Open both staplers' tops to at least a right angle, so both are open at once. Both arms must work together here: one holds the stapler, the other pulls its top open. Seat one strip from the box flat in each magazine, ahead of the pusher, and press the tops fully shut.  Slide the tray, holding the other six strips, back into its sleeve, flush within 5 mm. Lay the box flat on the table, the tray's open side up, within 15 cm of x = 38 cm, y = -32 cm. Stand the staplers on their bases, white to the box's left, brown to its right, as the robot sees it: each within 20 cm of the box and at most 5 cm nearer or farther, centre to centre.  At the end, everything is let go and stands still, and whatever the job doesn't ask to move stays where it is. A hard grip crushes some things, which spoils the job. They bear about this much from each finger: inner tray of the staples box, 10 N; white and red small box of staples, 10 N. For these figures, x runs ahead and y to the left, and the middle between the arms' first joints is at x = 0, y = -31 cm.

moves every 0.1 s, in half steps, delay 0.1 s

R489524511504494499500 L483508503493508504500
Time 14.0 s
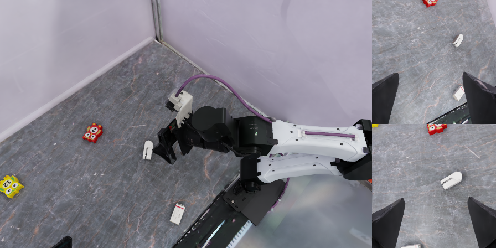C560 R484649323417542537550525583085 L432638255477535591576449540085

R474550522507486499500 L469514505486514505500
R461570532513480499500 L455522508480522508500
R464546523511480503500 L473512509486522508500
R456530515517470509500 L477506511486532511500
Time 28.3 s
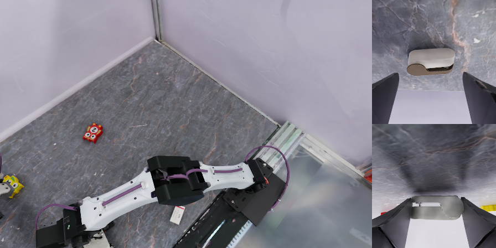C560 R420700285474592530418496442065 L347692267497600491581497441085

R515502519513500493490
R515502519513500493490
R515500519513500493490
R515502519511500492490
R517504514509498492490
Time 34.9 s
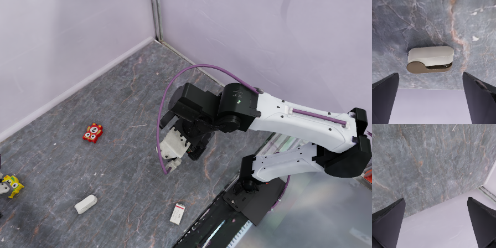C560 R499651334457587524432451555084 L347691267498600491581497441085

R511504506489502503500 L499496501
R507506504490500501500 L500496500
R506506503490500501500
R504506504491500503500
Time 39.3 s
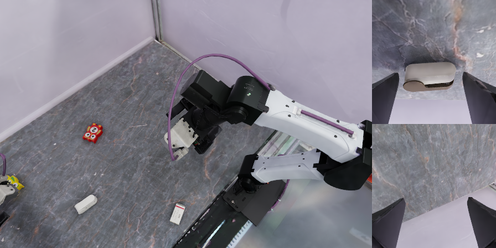C560 R503651337455587520436453561084 L347698267498600491582497443085

L499506496
L499506496
L500506497
L501506499
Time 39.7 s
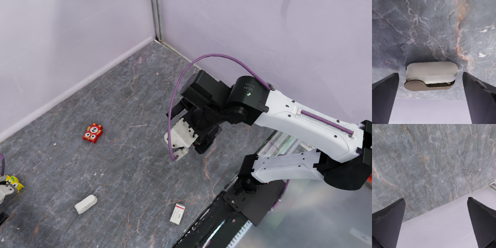C560 R503651337455587520436453561084 L346698267497600491583497444085

L503506500
L503506500
L503506500
L501510499
L500512497
L500512497
L500512497
L501512496
L503512497
L503510497
L500504500
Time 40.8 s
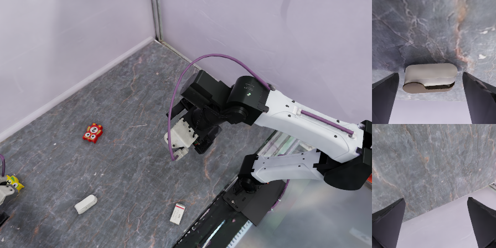C560 R503651337455587520436453561084 L347699267498600491583497444085

L500502500
hold
hold
L500502500500502500470
L500502500500502500470
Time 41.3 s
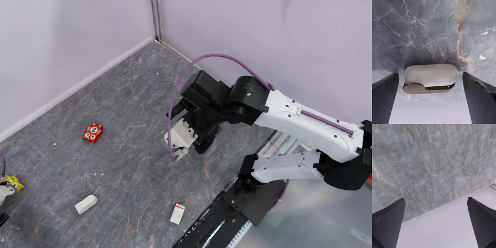C560 R503651337455587520436453561084 L346699267497600491583497444081

L500502500500500500478
L500500500500500500491
L500500500500500500491
L500500500500500500491
L504478501503500500490
L510456504504498499490
L532444519513494499490
L557434533523488498490
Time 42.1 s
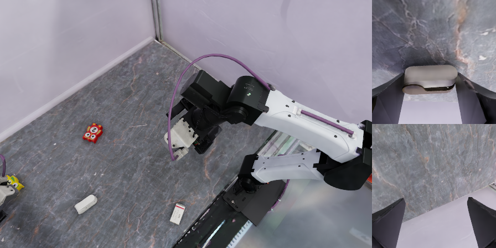C560 R503651337455587520436453561084 L347699267498600491583497444064

L573426546531484501490
L580416562540482503490
L578416580545482506490
L575424583547480505490
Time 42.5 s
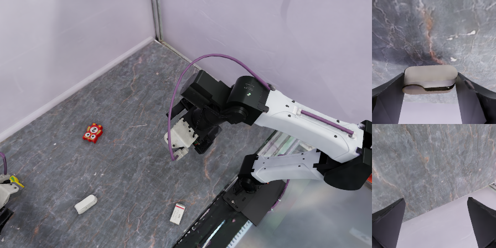C560 R503651337455587520436453561084 L357695268502600498586497449064

L575436580547478505490
L577440579547476502490
L575440578547478502490
L572438583548478504490
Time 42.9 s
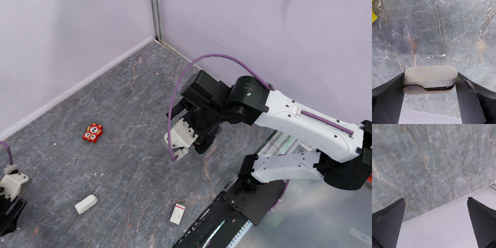C560 R503651337455587520436453561084 L369690274502599512590504457064

L575438586551476504490
L572442583549478502490
L574442585549478502490
L575442586552476502490
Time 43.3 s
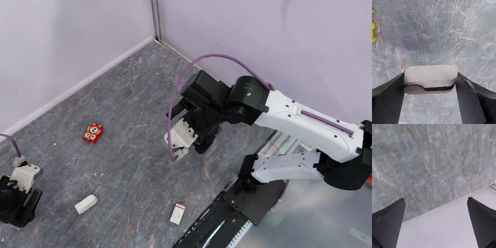C560 R503651337455587520436453561084 L381687281500596527594510466064

L571444582551478501490
L574444585551478501490
L571440590554476501490
L569442589554478501490
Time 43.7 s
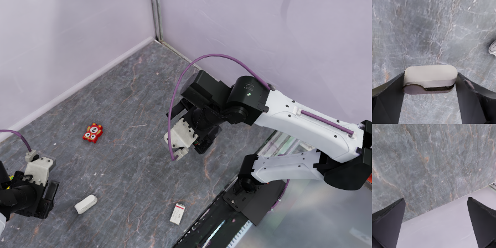C560 R503651337455587520436453561084 L393686288497591541596514476064

L572444586554476501490
L571442587555476502490
L564442586554476504490
L565440587555474502490
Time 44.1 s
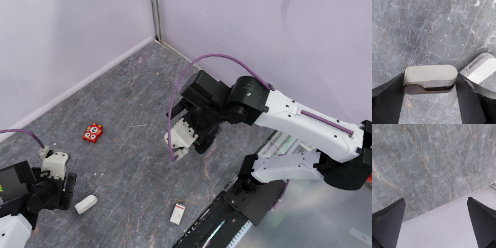C560 R503651337455587520436453561084 L406686295495584554598515487064

L564438589557474504490
L561438586557474504490
L564436586558474502490
L564434589559472501490
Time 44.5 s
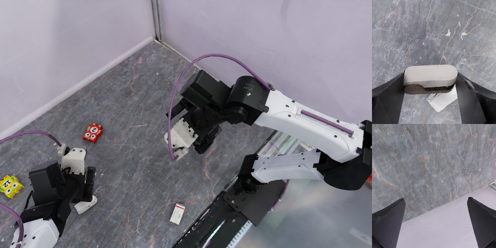C560 R503651337455587520436453561084 L419687302490576564599516496064

L561434586559472501490
L565434587561472500490
L567440586561472500490
L564450583558472497490
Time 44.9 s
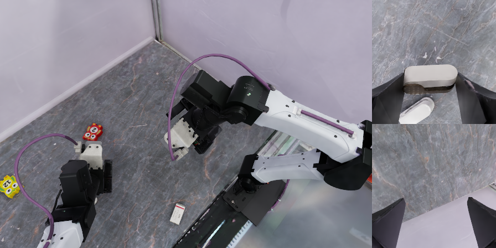C560 R503651337455587520436453561084 L430686310483564575598517507064

L567462580555472497490
L567466577554472495490
L568464576555472494490
L572464575555472494490
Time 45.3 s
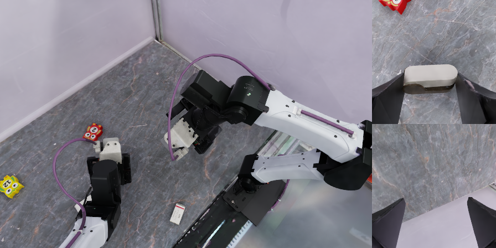C560 R503651337455587520436453561084 L442688317477551583597516518064

L571462576555472494490
L571456579557474492490
L574450585558474491490
L572444583557476490490
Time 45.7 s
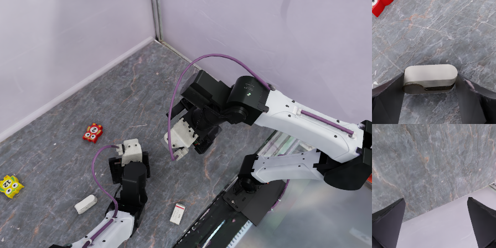C560 R503651337455587520436453561084 L453694324470541586595514527064

L568446576554478490490
L557446562547480488490
L543454550543482489490
L536458543537486489490
